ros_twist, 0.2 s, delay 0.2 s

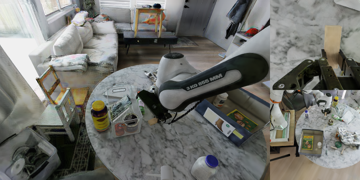R 612 100 70, 0 1 -100, 99 -16 0, 25. Camera 369 472 601, 59 -50 -63, -62 -78 5

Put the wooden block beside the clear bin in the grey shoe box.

twist: {linear: {x: -0.001, y: 0.002, z: 0.001}, angular: {x: 0.00, y: 0.00, z: 0.00}}
gripper: {position: 0.000}
